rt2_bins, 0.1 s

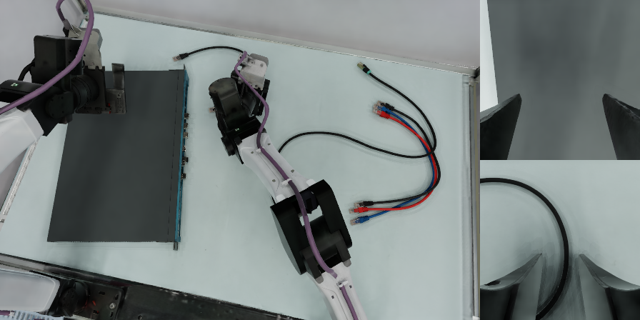R 578 17 27, 92 -14 -37, -16 -99 -1, 40. L 425 340 137, 59 21 -78, 19 -97 -12, 88. Camera 155 -39 752, 29 7 -95, 20 -98 -1

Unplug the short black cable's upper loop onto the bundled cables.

0 128 127 127 128 128 128 139 128 128 128 128 128 128 0
